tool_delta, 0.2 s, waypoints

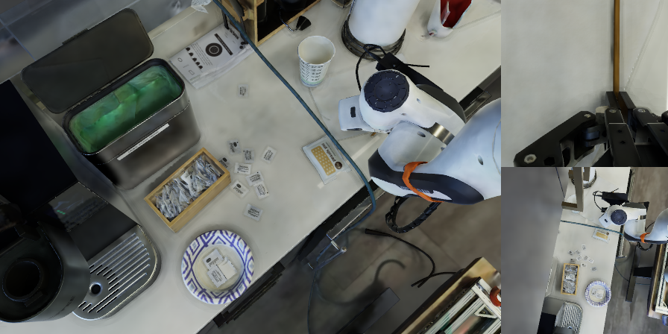R 309 822 425, 30 91 30, 70 0 -71, 8. Camera 837, -2 93 36, 100 2 0

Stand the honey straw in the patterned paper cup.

R506493470500500500495
